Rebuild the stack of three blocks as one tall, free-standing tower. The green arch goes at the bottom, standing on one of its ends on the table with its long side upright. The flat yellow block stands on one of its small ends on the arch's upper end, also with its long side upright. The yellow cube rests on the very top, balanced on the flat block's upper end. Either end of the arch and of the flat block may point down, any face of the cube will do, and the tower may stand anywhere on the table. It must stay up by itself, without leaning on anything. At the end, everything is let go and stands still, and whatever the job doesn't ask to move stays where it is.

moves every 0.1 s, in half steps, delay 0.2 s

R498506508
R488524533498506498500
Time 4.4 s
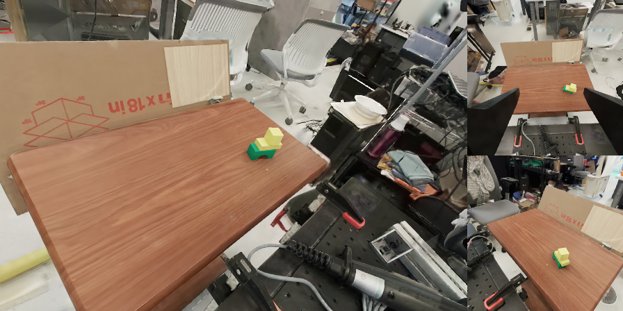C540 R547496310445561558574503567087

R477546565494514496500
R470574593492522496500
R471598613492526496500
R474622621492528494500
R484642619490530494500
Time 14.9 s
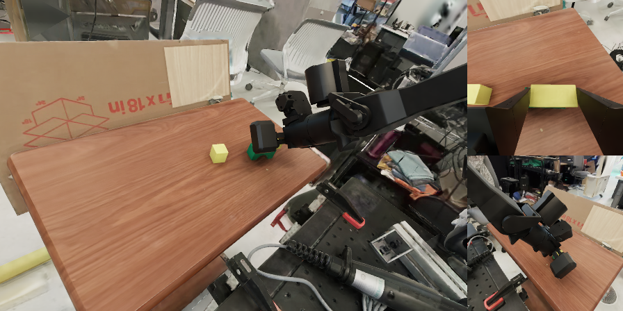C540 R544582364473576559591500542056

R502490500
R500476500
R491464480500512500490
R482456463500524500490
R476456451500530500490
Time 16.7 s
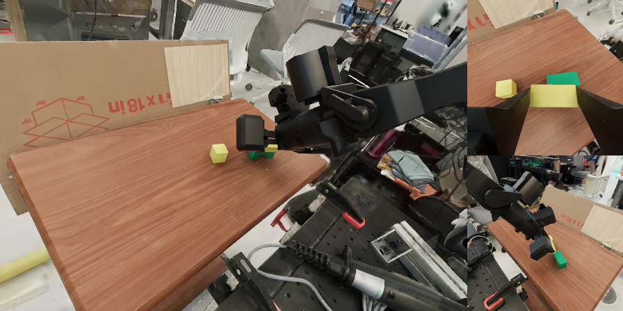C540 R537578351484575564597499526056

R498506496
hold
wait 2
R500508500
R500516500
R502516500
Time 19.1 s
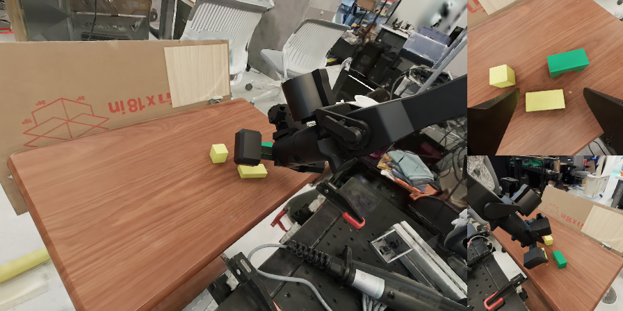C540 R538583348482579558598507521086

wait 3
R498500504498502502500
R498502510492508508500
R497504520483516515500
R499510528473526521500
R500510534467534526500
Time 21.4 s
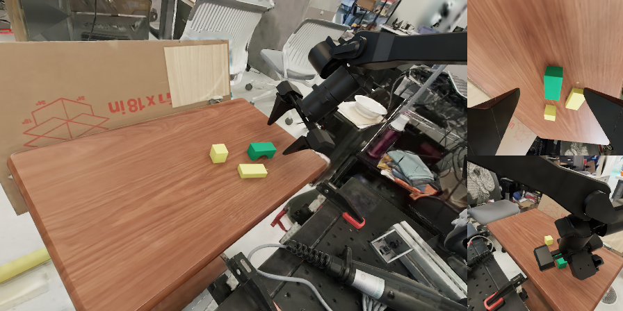C540 R548578365462592501539517409086

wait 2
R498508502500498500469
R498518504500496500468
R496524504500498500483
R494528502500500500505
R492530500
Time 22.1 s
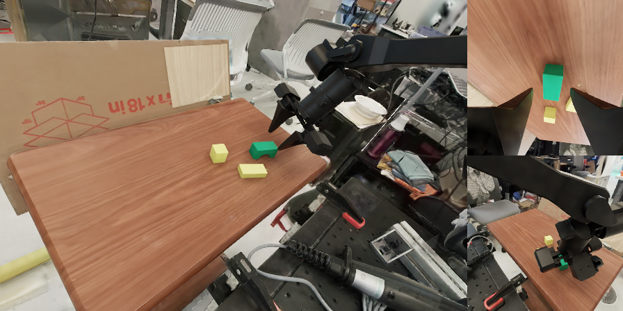C540 R548581365462592501540517410051

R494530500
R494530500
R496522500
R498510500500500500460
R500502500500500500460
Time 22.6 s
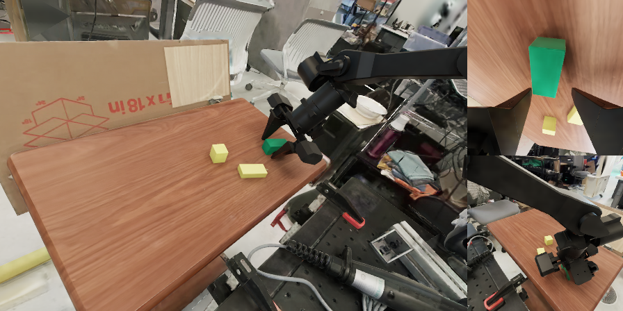C540 R546588365462592501540517410054

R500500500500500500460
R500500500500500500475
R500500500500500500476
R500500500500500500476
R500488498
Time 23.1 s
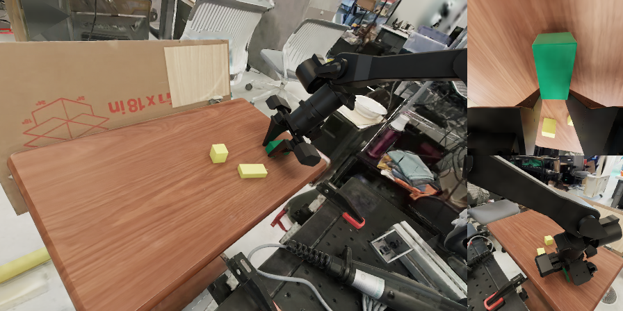C540 R546589365462592501540517410025

R500476500
R478464503512492493490
R456456506525484485490
R444454507531480481490
R445454509531478483490
R472472507518488491490
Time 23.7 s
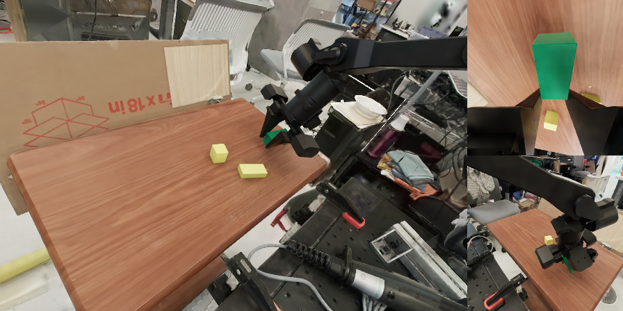C540 R540582365468594507548523415025

R488486503508496496490
hold
hold
hold
hold
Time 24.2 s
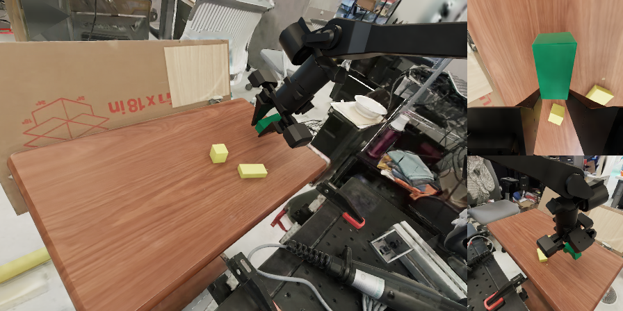C540 R535577366472595515556529422025

hold
R508506494494508502490
R519514489486514503490
R523516485482518503490
R521514485484518505490
R521516485484516503490
R521518485484516503490
R519512487484518503490
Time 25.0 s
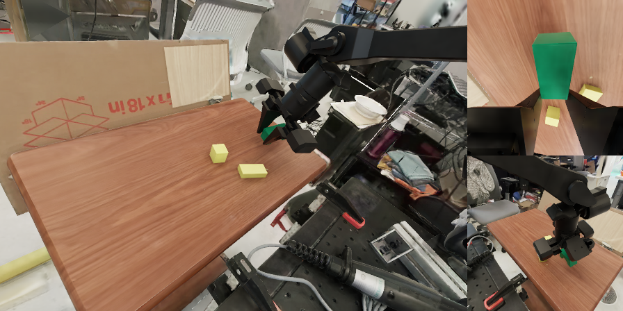C540 R540580364472596508545521413025

R521514487484518503490
R519514485484518505490
R521516485484516505490
R519514485484516503490
R519510489484518503490
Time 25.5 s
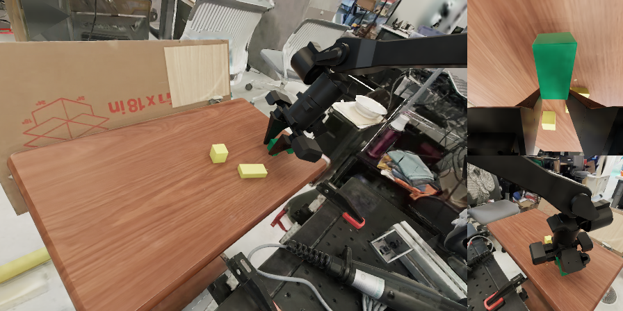C540 R545584360470595499530509405025

R517514487482518503490
R517514487482518505490
R508514494490510504490
R502518498
R498514500
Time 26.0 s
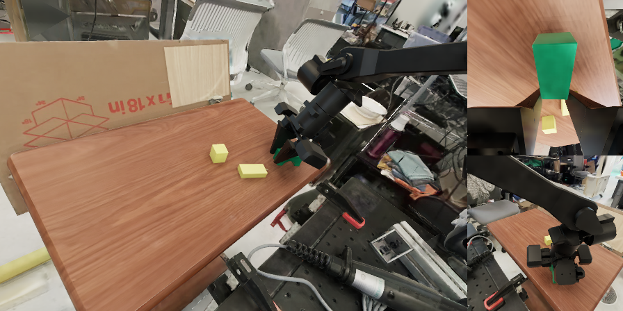C540 R549587357467594491515496401025

R498510500
R500506498500500500522
R500504498500500500522
R500504498500500500521
hold
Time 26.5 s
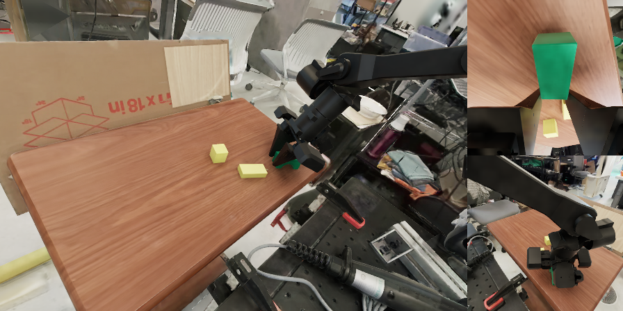C540 R549589357466594491514496401035

hold
hold
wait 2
R504474502500500500508
R508450502500500500508
R522448505502492500500
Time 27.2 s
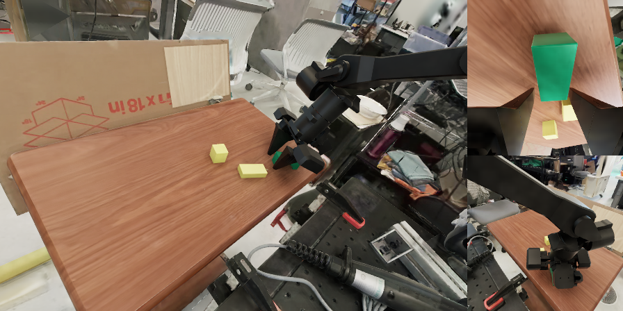C540 R549589357466594491514496401048

R532462504500482500500
R524482505500486500500
R508494502
hold
hold
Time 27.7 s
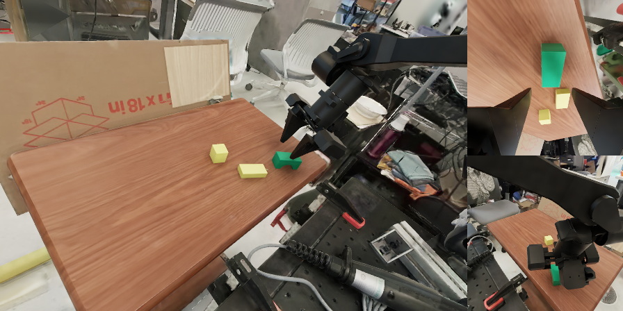C540 R554580358467594488523496403054

hold
hold
R522502505
R563504513
R573504516
R542502508
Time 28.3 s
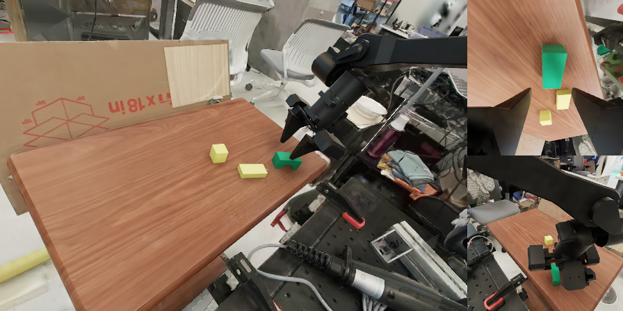C540 R557581359467594488522496403054

R508500500
R496498500
hold
hold
hold
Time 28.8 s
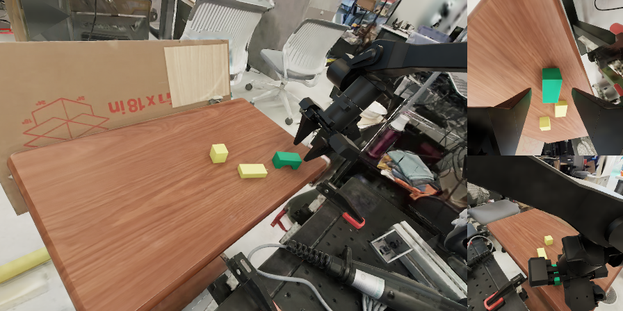C540 R564581360467593488522496403054

hold
R498512498
R496524498
R494530498
R494530500500502500500
R496530500
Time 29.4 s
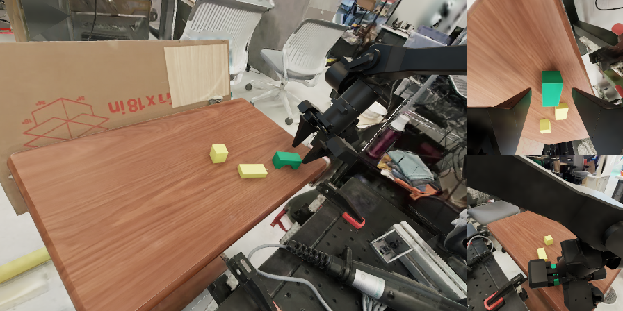C540 R564584360467593488522496403054

R494530500
R496518500
R498506500500502500460
R500500500500502500460
R500500500500500500461
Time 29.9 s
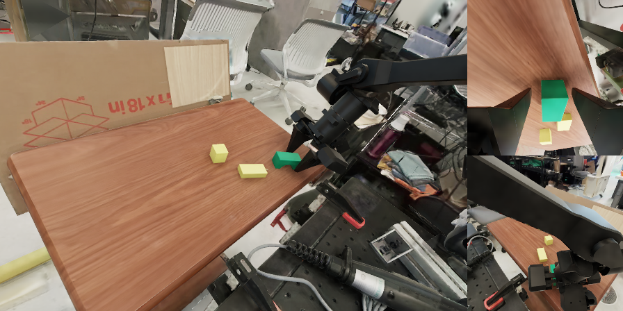C540 R563590360467594488522496402047

R500500500500500500475
R500498502500500500475
R500498500500500500476
R500486500
R500476500
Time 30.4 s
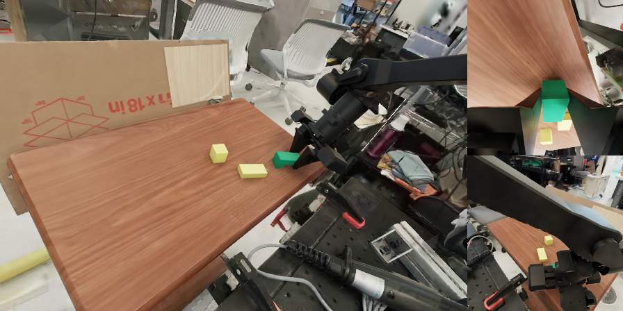C540 R562590360466594488521495402025

R474460507512490493490
R445448511525480487490
R429444513529476483490
R431442515529476485490
R464466508518486491490
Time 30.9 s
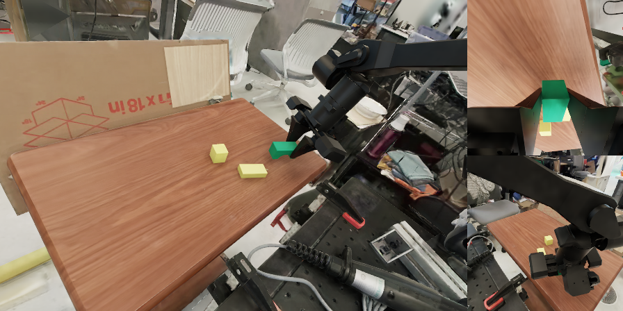C540 R556582361473596495529504404025

R488490503506496496490
R504504500
hold
hold
hold
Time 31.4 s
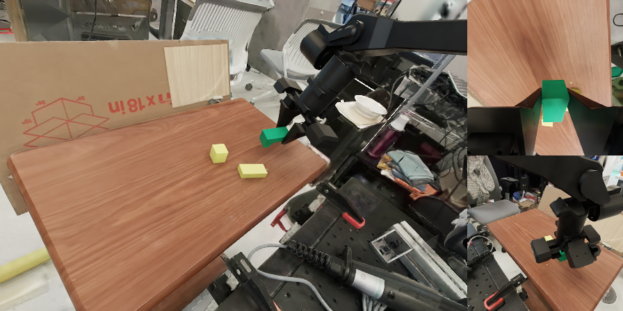C540 R549576363478597503538511408025

hold
R490496502510492494490
R480490505519484489490
R482492503514488491490
R484494505514488493490
R482494507520484491490
R474496509525480487490
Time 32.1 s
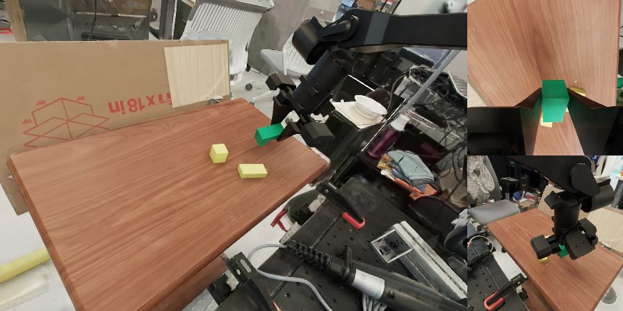C540 R546575363482598510546517413025

R470496507525480485490
R474498507525482485490
R476498507525480487490
R472498507525480487490
R474500509525480487490
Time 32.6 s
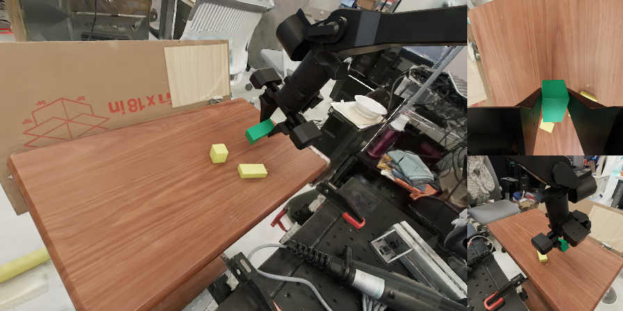C540 R539574365489596527562528427025

R476500509525480485490
R476500507525480485490
R476502505525480487490
R478502507525480487490
R478502507525480487490
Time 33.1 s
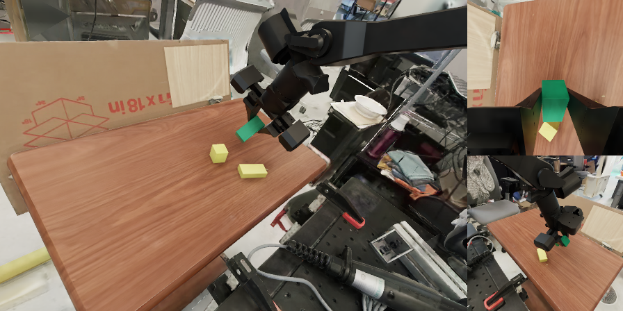C540 R532574366493589545577533446025

R480500507523482487490
R488500503514488491490
R490500504514488491490
R490504504516486491490
R490502504514488493490
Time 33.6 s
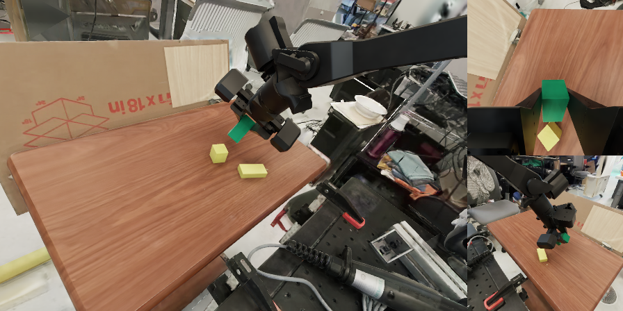C540 R528575367493580559588533465025

R488500503514488493490
R490500504516488491490
R490502504516488491490
R490502502516488491490
R490500504516488493490
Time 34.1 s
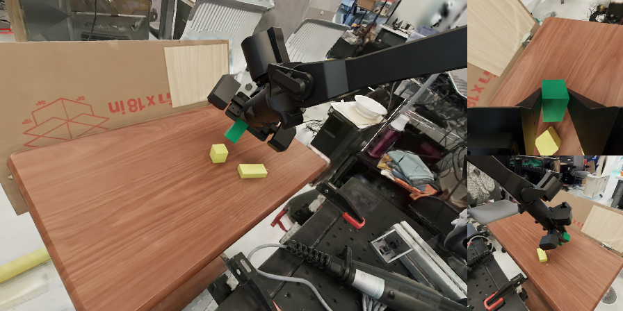C540 R525576368491572569593530480025

R492502504516486491490
R492502504516486491490
R492504502519486489490
R494504502514488491490
R496504502517486489490
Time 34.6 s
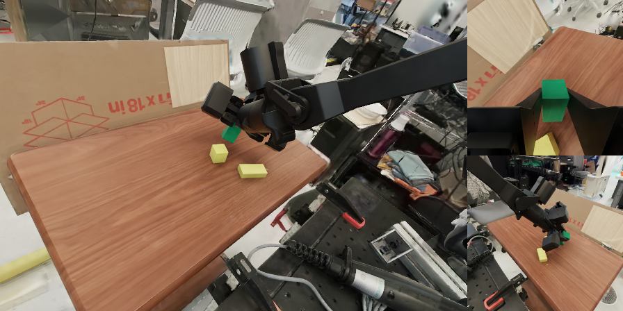C540 R522576369487563577597526496025

R492500504523482489490
R494502502516488491490
R496502502514488491490
R496502502519484489490
R494504502525480487490
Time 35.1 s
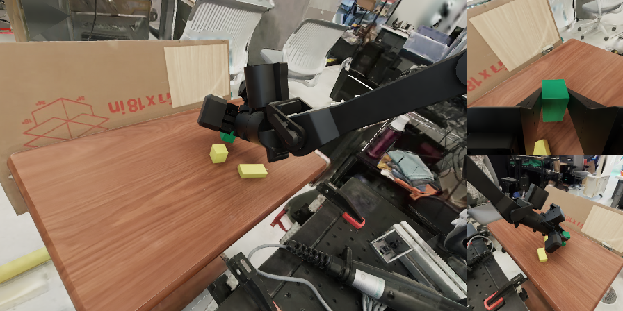C540 R521577369481552583598517511025

R496504502525480485490
R496502500525480487490
R496500500525480487490
R500502502514488491490
R500500502504496496490
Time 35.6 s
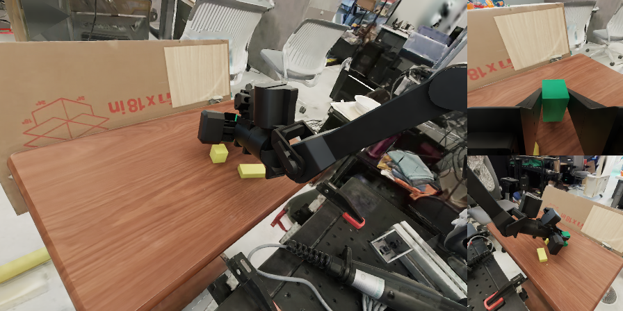C540 R519577369471537588595503530025

hold
hold
hold
hold
hold
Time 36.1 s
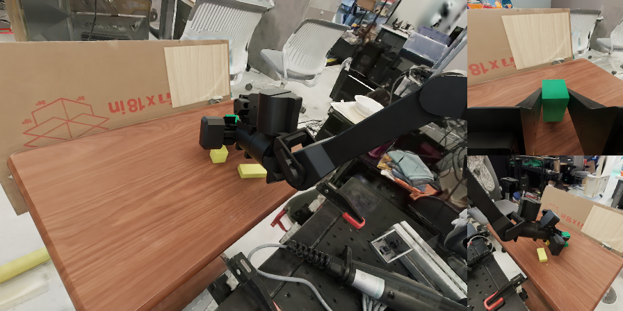C540 R519578369469535588594499534025

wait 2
R500506498
R504508500
R502510498
R502512500
R500512498
R500512498
R500508500
R502508500
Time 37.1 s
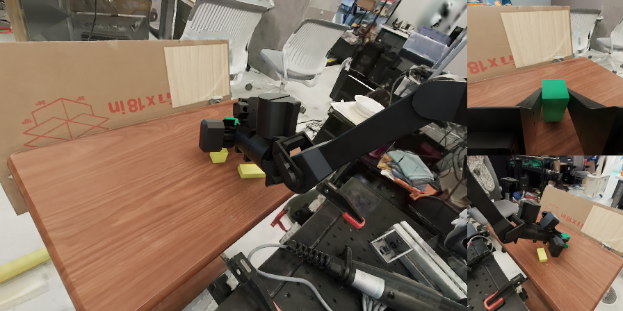C540 R519580369469534588594499534025

R500508498
R500510498
R500508498
R500512498
R500500500
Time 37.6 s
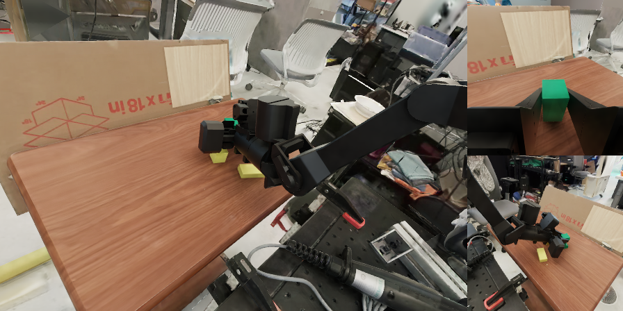C540 R519580369468533589594499534025

R500500500500500500490
R502504500
R502506500
R502504498
R502504498500500500522
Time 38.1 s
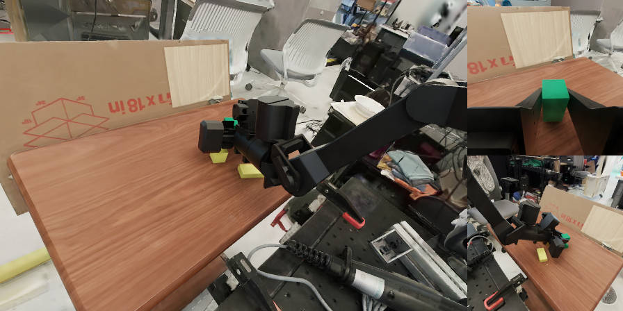C540 R519580369468533589594499534025

R502504498500500500522
R500502500500500500521
hold
R498496502
hold
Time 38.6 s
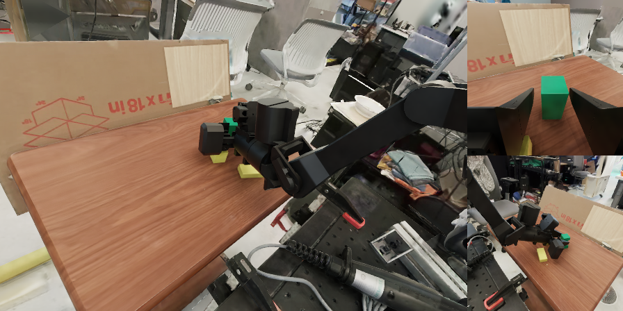C540 R520581369469534589594499534047

hold
hold
R507474480500500500508
R514446459500500500508
R522448459488500505500
R525464471477502511500
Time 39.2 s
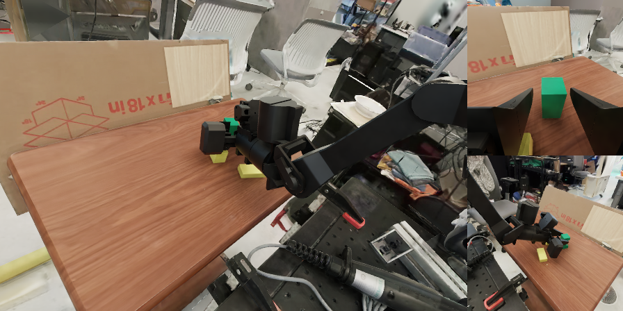C540 R520578367468534589594499534053

R527492481471512515500
R521510481469520515500
R519516481467524514500
R521516485469524515500
R519514485469524515500
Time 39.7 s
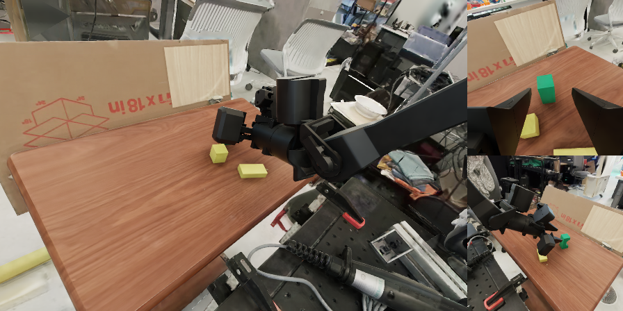C540 R526573360473548583596515523055

R519516485469524515500
R517516485469524515500
R517516485469524513500
R517514485467524514500
R515512487467524514500
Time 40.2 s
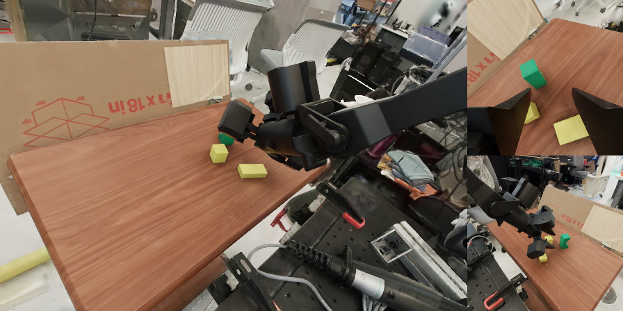C540 R531577356484567573596528496055

R515512489469524515500
R513512489471524513500
R508508492482514509500
R506506492482514509500
R508510490478516509500
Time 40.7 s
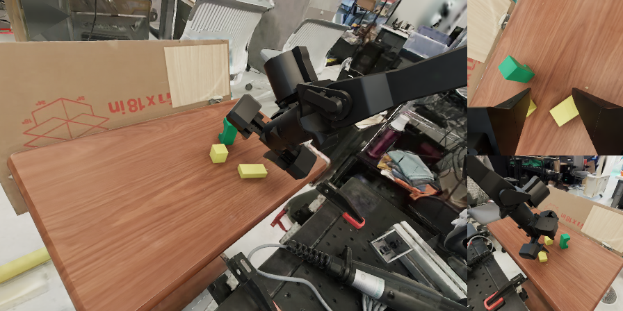C540 R535579353489582556588534468055

R506506492482514509500
R506508494482514509500
R508508494478516509500
R506506492480516509500
R506506492480516509500
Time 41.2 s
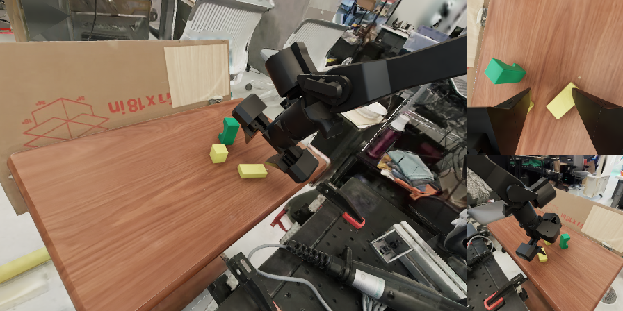C540 R536581351489589544581533451055

R504506494480516509500
R506506494480516509500
R506508492478516509500
R504506494475518511500
R504504494480516509500
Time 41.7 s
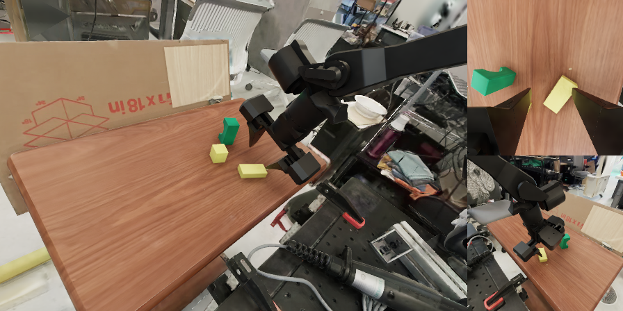C540 R538583350488595529570529434055

R504504494478518509500
R504506494473520513500
R502504494469524515500
R504504494467524514500
R504504494467524514500
